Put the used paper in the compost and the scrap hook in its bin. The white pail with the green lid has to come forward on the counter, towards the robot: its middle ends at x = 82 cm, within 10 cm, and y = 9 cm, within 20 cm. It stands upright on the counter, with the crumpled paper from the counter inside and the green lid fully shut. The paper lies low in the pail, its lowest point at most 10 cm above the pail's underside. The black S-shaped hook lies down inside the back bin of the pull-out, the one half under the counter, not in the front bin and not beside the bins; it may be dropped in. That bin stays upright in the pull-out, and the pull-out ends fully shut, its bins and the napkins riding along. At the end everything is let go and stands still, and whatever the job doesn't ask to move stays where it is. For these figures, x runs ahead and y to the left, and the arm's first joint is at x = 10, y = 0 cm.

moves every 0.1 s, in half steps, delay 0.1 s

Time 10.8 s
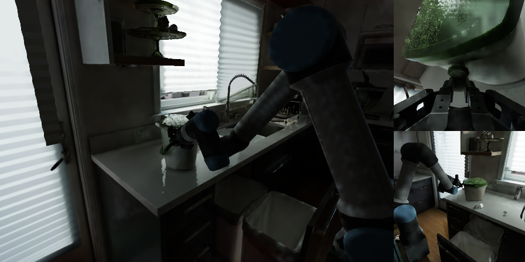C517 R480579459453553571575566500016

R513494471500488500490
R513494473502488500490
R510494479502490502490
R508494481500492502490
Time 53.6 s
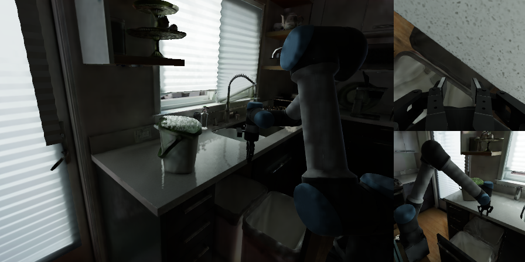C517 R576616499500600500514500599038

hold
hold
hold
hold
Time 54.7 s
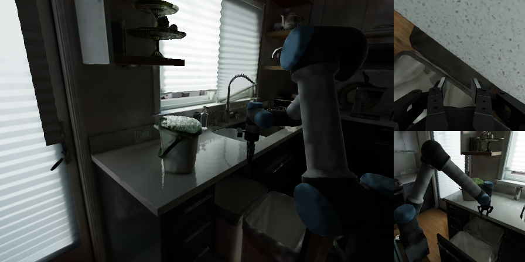C517 R578617499500600500514500599038

R632506475498516504500
R665506457499520506500
R687508437499522508500
R696510414501524510500
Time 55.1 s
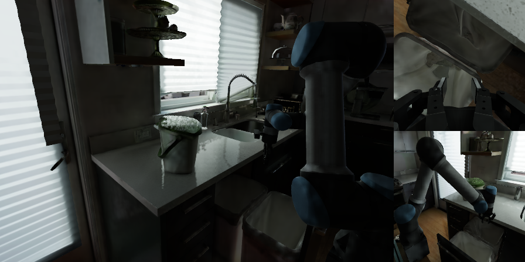C517 R602618494497600499524502597038

R698512392501528510500
R686514371501530510500
R666516355503530510500
R641516345505530510500
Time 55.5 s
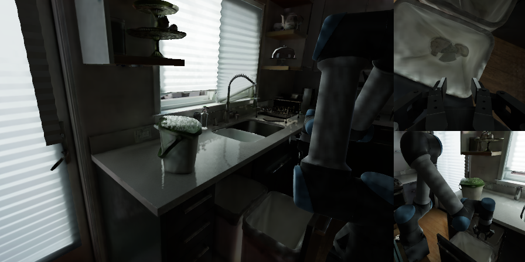C517 R641621469490600501543504590038

R615516344507530509500
R588516351509530507500
R562516361509528507500
R542516377509526505500
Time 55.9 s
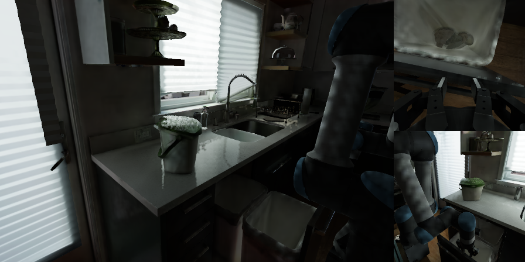C517 R658624444486599507557502582038

R524514397507522505500
R512512418506518501500
R504508441504514502500
R501506466504508500500
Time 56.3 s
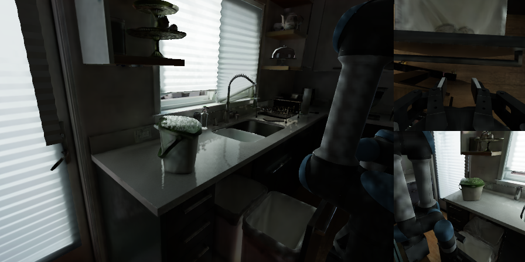C517 R662626425485598513569500573038

R501502488
hold
hold
hold
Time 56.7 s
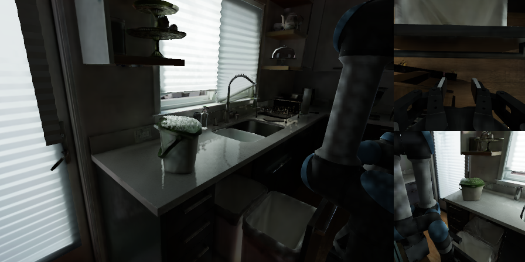C517 R662626423486598514570500572038

hold
R496510502
R494522505
R491530507
R491530509
R489530507
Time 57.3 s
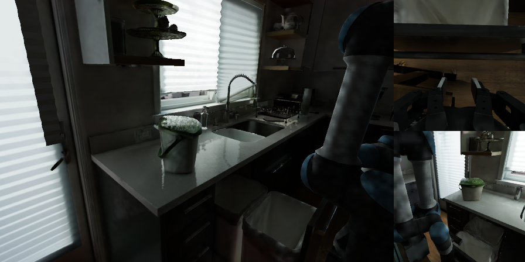C517 R662631424486598515570499572038

R489532507
R489532507
R489532507
R489532507
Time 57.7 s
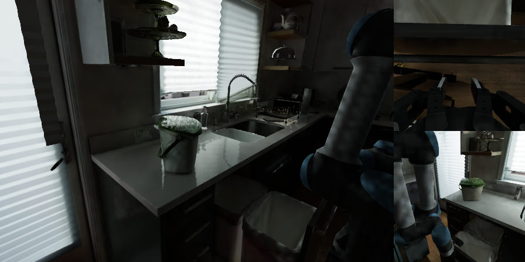C517 R661636425486598515570499572038

R487532507
R485528510
R483524510
R481516512
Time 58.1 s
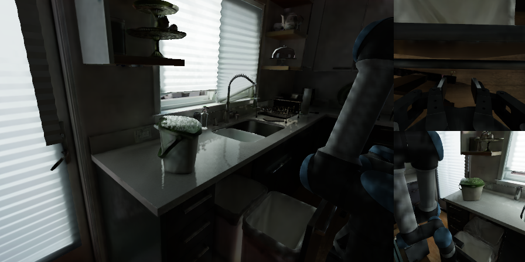C517 R659640427486598515570499572038

R481510514
R481504516
R481502516
R480502518
